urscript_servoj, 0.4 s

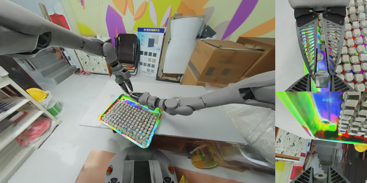R joints 32 -48 -132 -108 -120 -22 24, 567 64 151, 62 72 -30, -78 59 -20, 22. L joints -62 27 140 -68 -44 -24 -56, 573 81 187, -4 -35 -93, -76 62 -20, 32. Base. Camera 51 25 646, 75 -1 -66, -1 -100 0
servoj([0.5561, -0.8295, -2.3087, -1.8879, -2.1003, -0.3775, 0.4222]) # right
rq_move(209) # right
servoj([-1.0767, 0.4639, 2.4451, -1.1852, -0.7750, -0.4189, -0.9829]) # left
rq_move(188) # left
set_base([0.000, 0.000, 0.0000])

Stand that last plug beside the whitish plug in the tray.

servoj([0.5555, -0.8305, -2.3072, -1.8883, -2.0996, -0.3752, 0.4209]) # right
rq_move(226) # right
servoj([-1.0764, 0.4668, 2.4479, -1.1959, -0.7685, -0.4079, -0.9737]) # left
rq_move(236) # left
set_base([0.000, 0.000, 0.0004])
